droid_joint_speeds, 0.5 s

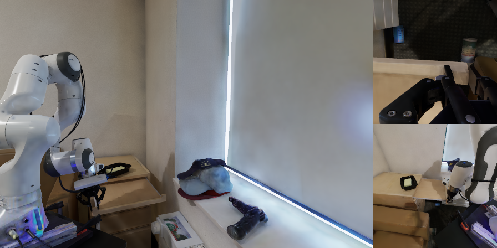R joints 37 33 -25 -162 -23 198 -16, 333 53 -24, 12 -9 -99, -78 61 -15, 28. Camera -373 -812 524, 88 46 -13, 47 -88 2

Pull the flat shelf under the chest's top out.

[0.02, 0.00, -0.02, -0.02, 0.01, 0.01, -0.02, 1.00]
